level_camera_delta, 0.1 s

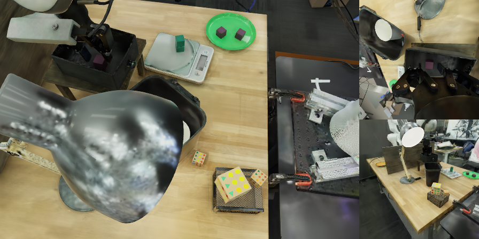R -190 501 416, 20 98 -5, -95 21 25, 55. Camera 691, 1 90 45, 100 -2 0

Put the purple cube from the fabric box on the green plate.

R501512498501500503501
